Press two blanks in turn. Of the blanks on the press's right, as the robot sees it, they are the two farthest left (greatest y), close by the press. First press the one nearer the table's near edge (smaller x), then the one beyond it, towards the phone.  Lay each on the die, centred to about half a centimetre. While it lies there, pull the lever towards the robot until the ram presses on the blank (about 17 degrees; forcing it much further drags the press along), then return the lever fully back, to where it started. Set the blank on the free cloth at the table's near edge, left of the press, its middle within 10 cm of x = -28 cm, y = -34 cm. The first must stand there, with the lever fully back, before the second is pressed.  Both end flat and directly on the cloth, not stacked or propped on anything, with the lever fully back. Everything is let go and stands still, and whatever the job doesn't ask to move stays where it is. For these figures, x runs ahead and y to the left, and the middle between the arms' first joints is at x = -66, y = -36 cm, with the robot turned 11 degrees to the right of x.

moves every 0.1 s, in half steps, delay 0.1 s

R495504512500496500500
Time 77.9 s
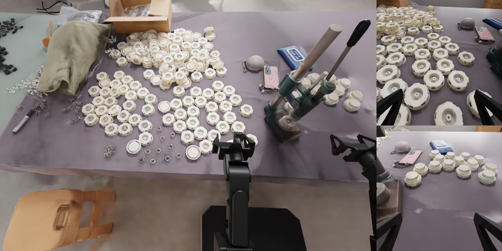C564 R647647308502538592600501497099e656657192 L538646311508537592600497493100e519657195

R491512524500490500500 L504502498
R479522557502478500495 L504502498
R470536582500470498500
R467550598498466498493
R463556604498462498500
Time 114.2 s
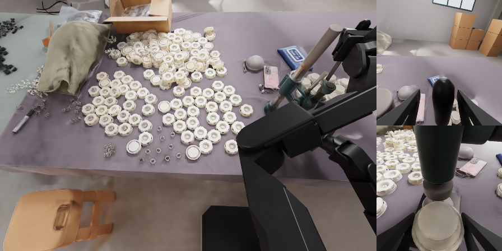C564 R611652322453534582587499550063e669650215 L615574357530512595595486472052e539596285

R494506508 L508502498
R491500514 L506502498e498488504
R485500523 L508502498e496486504
R483500527
R481502531
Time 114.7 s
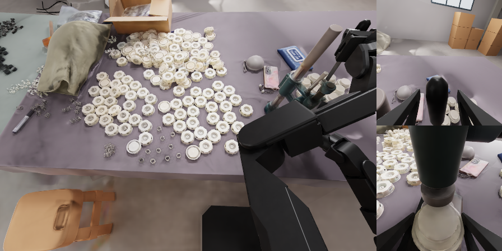C564 R609653325453534582587499550063e667650218 L617574356531512594595486471052e539595286

R483502531 L496502502
R487504525 L496502502
R489504519
R494506510
R498504504
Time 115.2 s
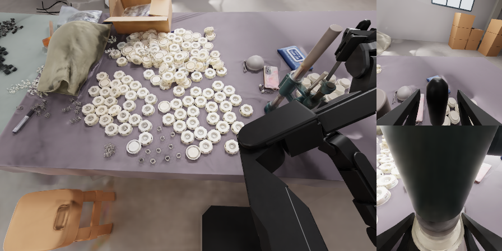C564 R605653331453534581586500550063e664649224 L617573356531512594595486471052e539595286

hold
hold
hold
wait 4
R500502500500500500516 L500500500500500500460
R500504498500500500516 L500500500500500500460
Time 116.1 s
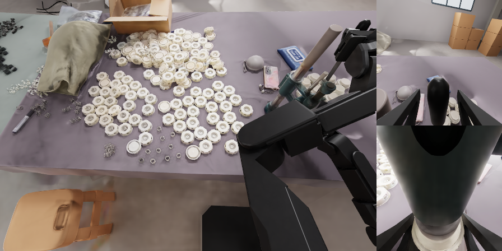C564 R605653332453534581587500550063e663649225 L617573356531512594595486471045e539594286

R500504498500500500515 L500500500500500500463
R500504498 L500500500500502500476
R500504498 L504498490504500502476
R500504498 L505496482510500504476
L514492461520502507490
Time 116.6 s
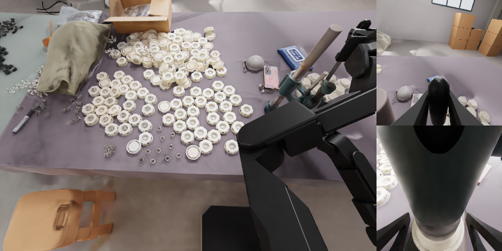C564 R605653332453533582587499550077e663649225 L617573356530511595595487471026e539594286

L517490447526502509490
L523492437528502509490
L523496435528504509490
L521500443524504507490
L518500449522504505490
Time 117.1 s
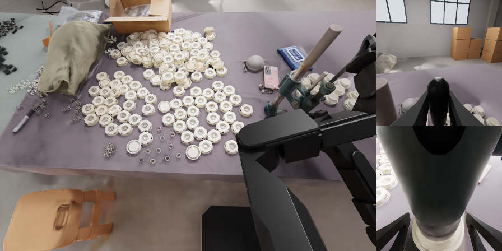C564 R605653332453534582587499550077e663649225 L620571345529493595596501471026e539596286

L514500461516504503490
L510500467512504501490
L509500476508502502490
L507500482
L505500486
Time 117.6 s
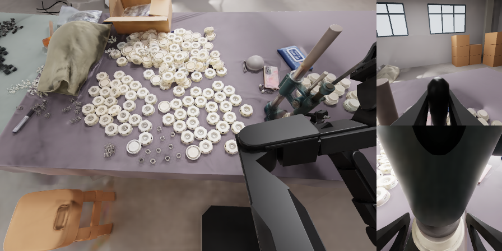C564 R605653332453534582587500550077e663649225 L622571339530484594595508471026e540597285

L505500486
L505500486
L505500488
L506500490
L506500490
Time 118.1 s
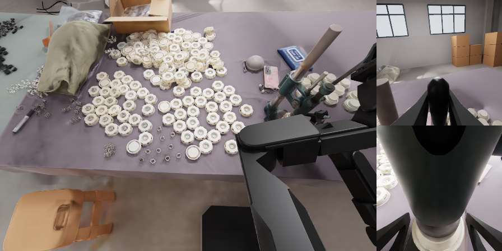C564 R605653332453534582587499550077e663649225 L622571339530484594595509471026e540597285

L504500490
L506500490
L506500492
L504500492
L504500492
L504500492
L504500492
L504500492
L504500492
L504500492
L500500504492504494490
L495500518486504493490
L488500539475502489490
L483500555471500489490
L475504569467496490490
L472510575468494492490
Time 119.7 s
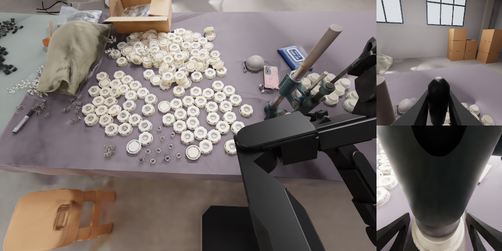C564 R605653332453534582587499550077e663649225 L621571343533493594594499467026e538597285

L475512567472494493490
L477512559478494493490
L482510545484494497490
L486510535488494499490
L489506527492494498490
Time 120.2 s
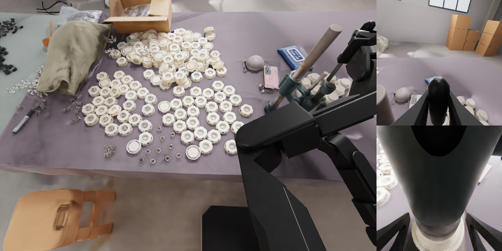C564 R605653332453534582587499550077e663649225 L617573354533510594594487468026e538595286

L491506522494494500490
L493506518496496500490
L493504516
L493506516496496500490
L493506516496496500490
L495504514
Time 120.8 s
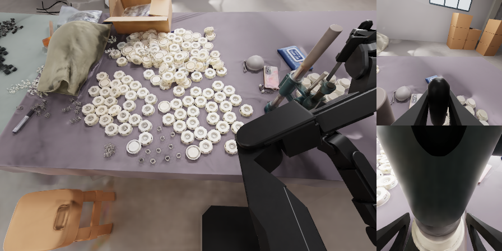C564 R605653332453534582587499550077e663649225 L617573356532512594594486469026e538595286

L496502508
L498502504
L498500504
L498502504
L498502504
L498502504
L498502504
L498502504
L498502504
L498502504
L498502504
R502500500500500500460 L498502504498498500527
R500500500500500500460 L498502504498498500527
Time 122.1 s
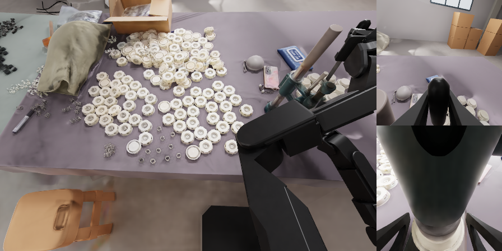C564 R605653332453534582587499550070e663649225 L617573356532512594594486470027e538594286

R502500500500500500460 L498500504500498500524
R502500500500500500460 L504494496502502500506
R502500500500500500460 L506494494
R500500500500500500460 L504494494
L504494496
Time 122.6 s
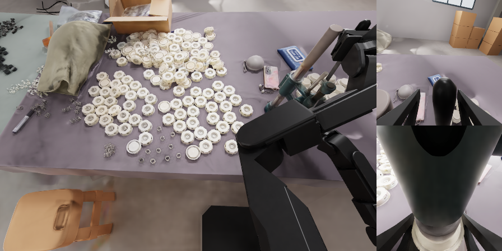C564 R605653332453534582587499550063e664649224 L616575358530514594595486472052e538594286

R506498492 L499494480
R511496481 L492492464
R524496459 L489484440
R537500438 L481492429
R548498426 L478492425
R550496421 L482494423
